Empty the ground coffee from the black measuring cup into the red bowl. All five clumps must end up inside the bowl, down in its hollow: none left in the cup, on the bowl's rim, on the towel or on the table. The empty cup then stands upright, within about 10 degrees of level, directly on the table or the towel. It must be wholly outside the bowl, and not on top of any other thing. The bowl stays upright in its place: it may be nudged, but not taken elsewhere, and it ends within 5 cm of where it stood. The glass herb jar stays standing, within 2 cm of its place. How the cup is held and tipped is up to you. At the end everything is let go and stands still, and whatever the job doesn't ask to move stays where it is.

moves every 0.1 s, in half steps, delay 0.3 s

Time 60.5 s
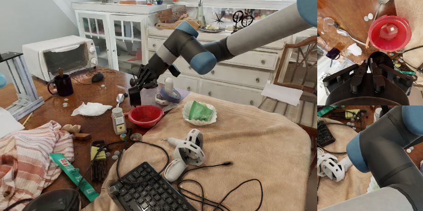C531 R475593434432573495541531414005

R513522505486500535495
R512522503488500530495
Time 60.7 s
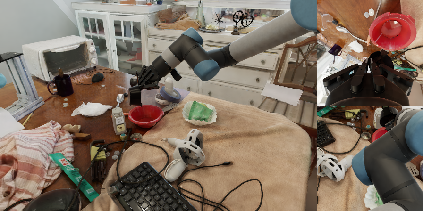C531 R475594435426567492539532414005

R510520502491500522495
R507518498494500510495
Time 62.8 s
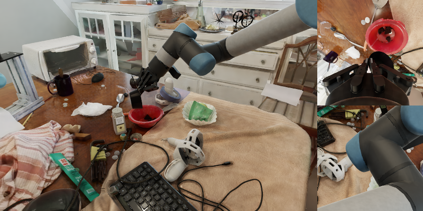C531 R477597434438578495542528414005

R558496467515516429495
R566502468512518430495
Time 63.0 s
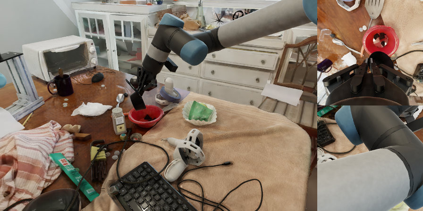C531 R479596431462593503547522414005

R576514470510522431495
R581520469508524430495
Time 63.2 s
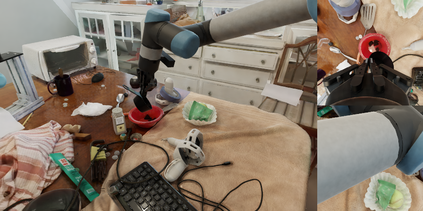C531 R482596429479597507547517413005

R587532470504526429495
R591540471502528430495
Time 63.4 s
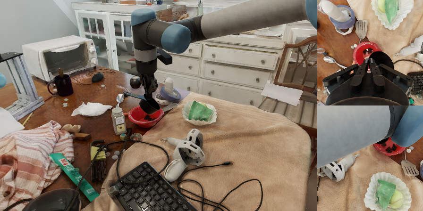C531 R490597425507599513544508411005

R585558475498528435495
R579568479496526438495
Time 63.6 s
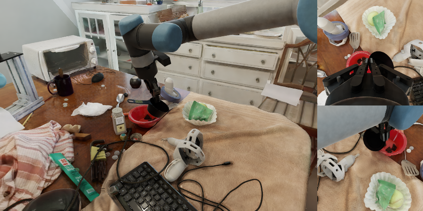C531 R496599423524596513540503408005

R553572486496518455495
R533566492497512469495
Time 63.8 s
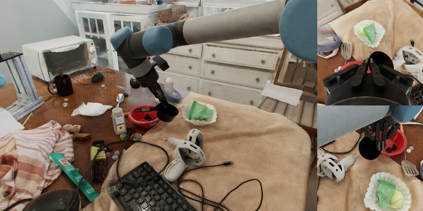C531 R507604420551585509529493405005

R512552496499506487495
R505540498499504491495
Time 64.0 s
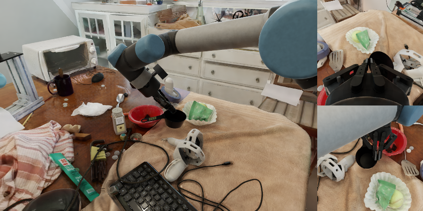C531 R513610418567575503520487403005

R502524501
R499518502
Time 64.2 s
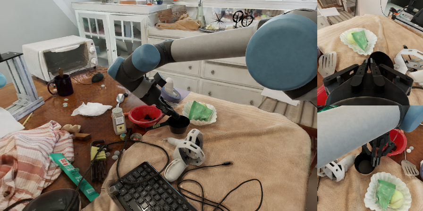C531 R516616418573569501515485402005

R499510502
R499506502
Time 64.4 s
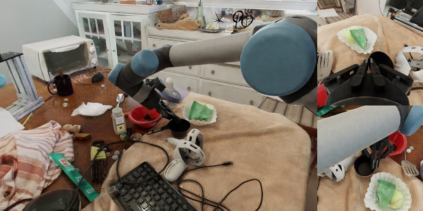C531 R517619417574567500514484402005

hold
hold
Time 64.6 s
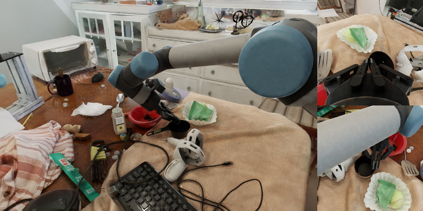C531 R517620418574567500514484402005

hold
hold
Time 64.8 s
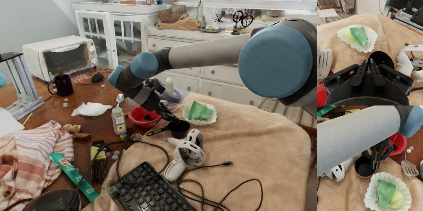C531 R517621418574567500514484402005

R500502500499500497517
R500502500499500497517
R500502500500500500517
R500500500500500500506
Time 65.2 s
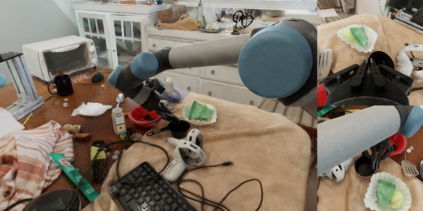C531 R517621418574567500514484402005

R497482501501500503500
R494462504499500504500
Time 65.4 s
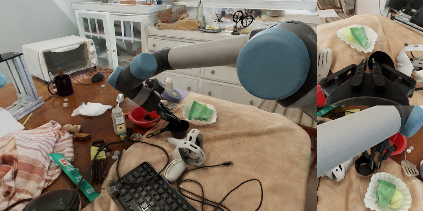C531 R517621418575566499513484402019

R490450503497502518500
R486442503495504528500
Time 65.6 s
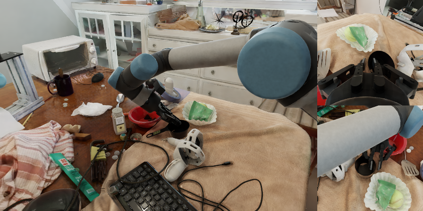C531 R517621418575566499514484402021

R480438501496508543500
R478436500494508549500
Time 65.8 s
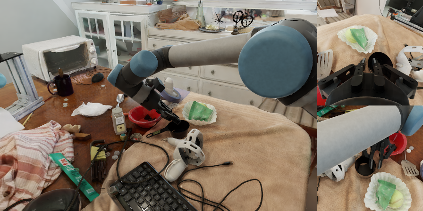C531 R516618418574568499514484402021

R477434498494508554500
R479430498492508553500
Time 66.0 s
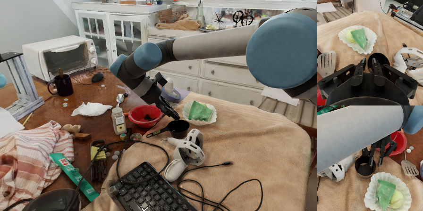C531 R515614418567574497514483402021

R484430498495506539500
R490434498498504527500
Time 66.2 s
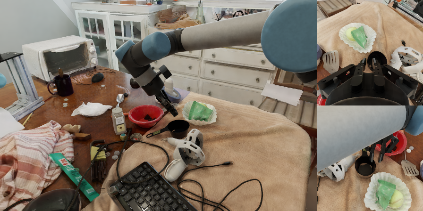C531 R513610418558581494514484402021

R496458499499502513500
R500478500500502506500
